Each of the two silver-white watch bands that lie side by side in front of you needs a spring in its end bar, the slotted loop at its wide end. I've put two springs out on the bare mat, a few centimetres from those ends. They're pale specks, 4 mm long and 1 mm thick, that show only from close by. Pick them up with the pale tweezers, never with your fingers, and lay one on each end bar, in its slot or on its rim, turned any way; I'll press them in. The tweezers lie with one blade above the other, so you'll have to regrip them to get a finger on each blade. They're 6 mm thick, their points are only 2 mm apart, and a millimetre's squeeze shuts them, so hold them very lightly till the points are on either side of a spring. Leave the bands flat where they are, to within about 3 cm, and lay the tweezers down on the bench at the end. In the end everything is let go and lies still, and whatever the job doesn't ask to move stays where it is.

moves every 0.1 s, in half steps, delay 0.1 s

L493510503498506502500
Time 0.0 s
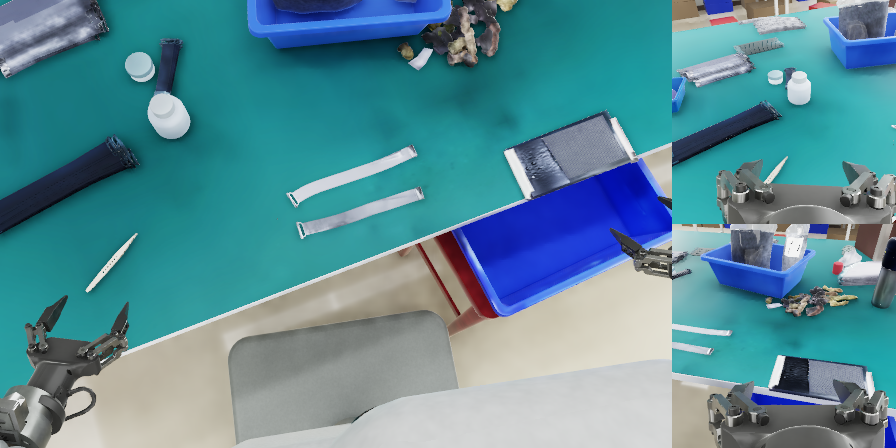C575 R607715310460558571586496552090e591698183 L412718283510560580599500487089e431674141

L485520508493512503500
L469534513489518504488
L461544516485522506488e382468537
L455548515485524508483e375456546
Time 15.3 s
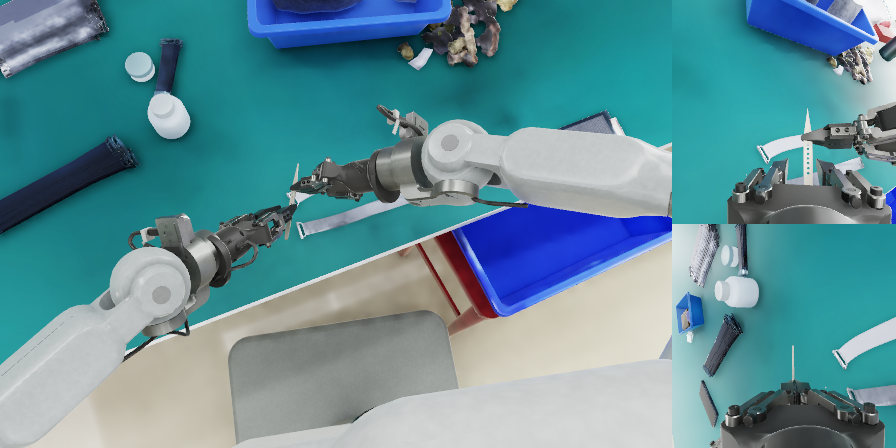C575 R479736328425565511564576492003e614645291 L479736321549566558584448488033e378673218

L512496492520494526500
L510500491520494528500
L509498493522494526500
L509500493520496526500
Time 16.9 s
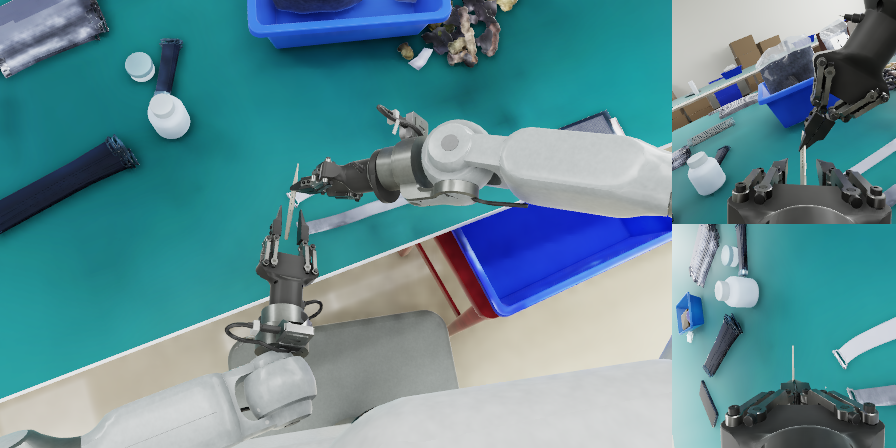C575 R479736328425565511564576492003e614645291 L480734320502527596592538487033e395693219

L498506502521510532500
L498508502519510532500e505504497
L498508502519510532500e503504492
L496510499517510529493
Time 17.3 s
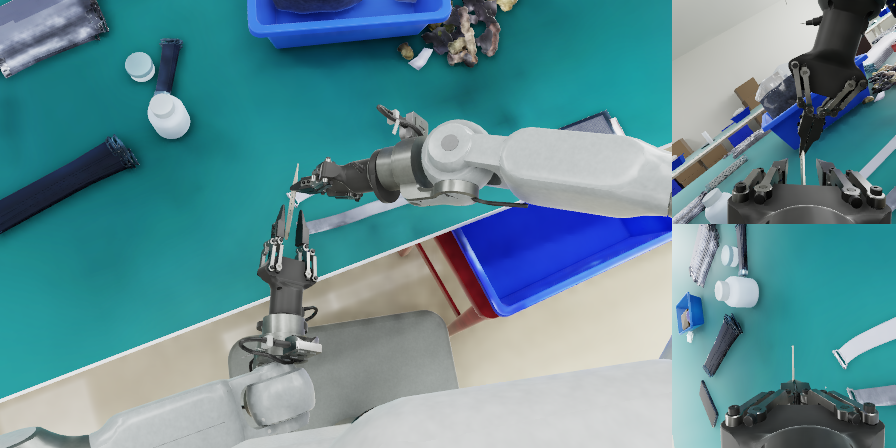C575 R479736328425565511564576492003e614645291 L480733320505512599580559489033e396693220

L498510498517512531493
L496506501514510527492
L493506503510508522495
L495504503506504511500
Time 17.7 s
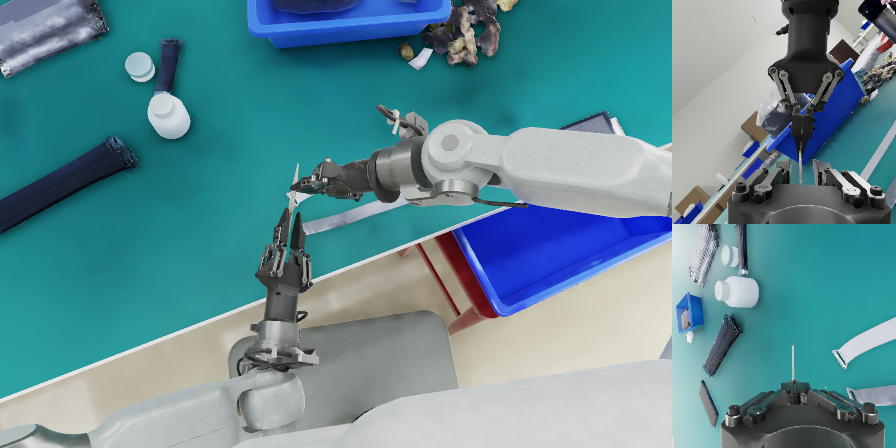C575 R479736328425565511564576492003e614645291 L480734320512502599566575491025e395693221

L496504501
hold
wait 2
L498500502500500502492
L496500499500500502492
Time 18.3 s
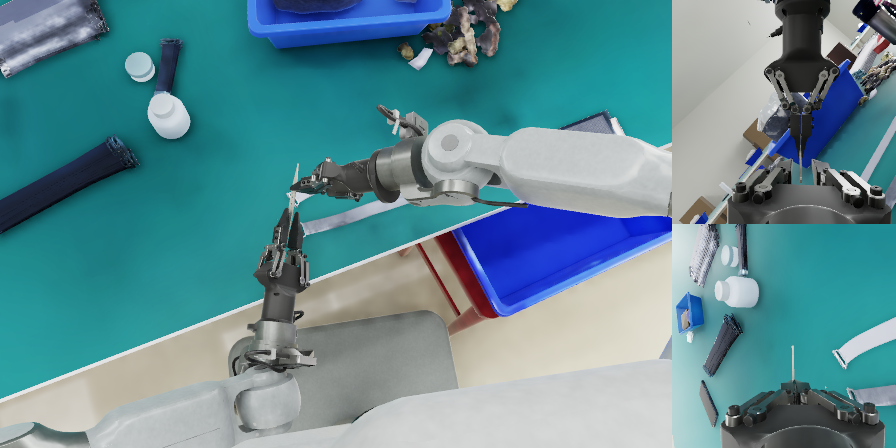C575 R479736328425565511564576492003e614645291 L480734320513501599563577491022e394692222

L498498500500500500479
L500498500500500500483
L500500500500500500493
L500500500500500500495
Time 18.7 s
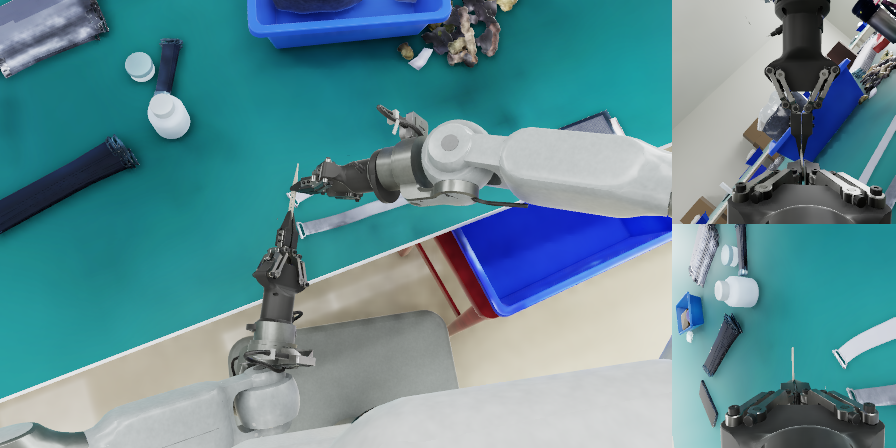C575 R479736328425565511564576492003e614645291 L480734320513501599563577491005e394692222

L500500500500500500495
L500500500500500500495
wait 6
R500500500500500500521 L500500500500500500508
R500500500500500500521
R500500500500500500516
hold
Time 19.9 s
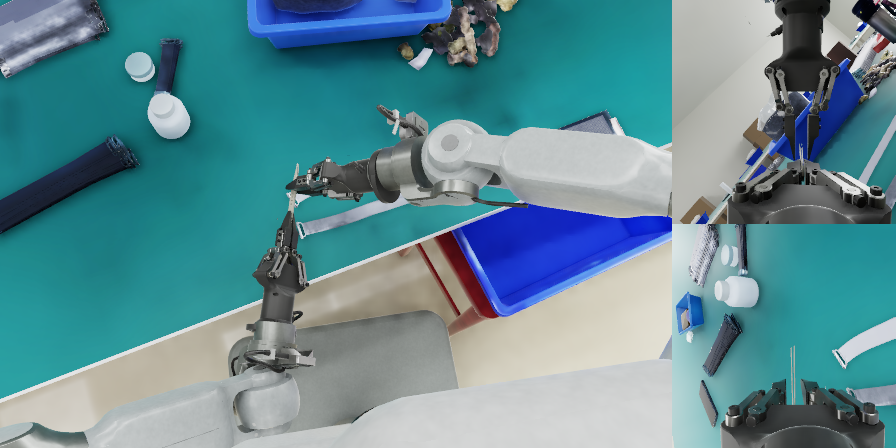C575 R479736328425565511564576492020e614645291 L480734320513501599563577491006e394692222

hold
hold
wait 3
R512490500500500500514
R523482498500500500514
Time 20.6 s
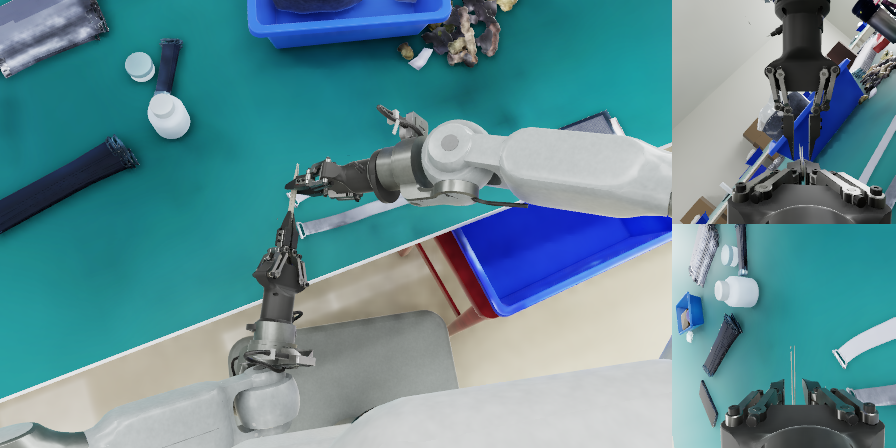C575 R480736328425565511564576492024e615644290 L480734320513501599563577491006e394692222

R541466497500500500510
R552454495
R544462501e542494458
R542462501e540496456
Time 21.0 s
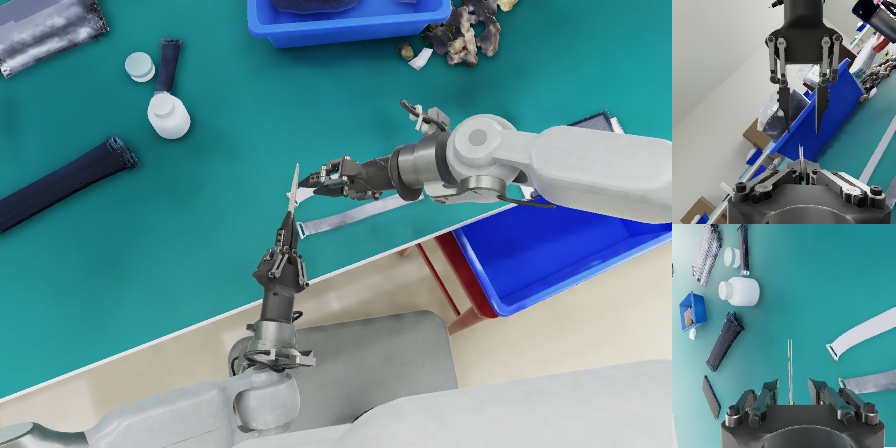C575 R487729327425565510564576492036e621641285 L480734320513501599563577491006e394692222

R550458492
R558452494
R557450500 L500500500500500500508
R549458500 Le502504488
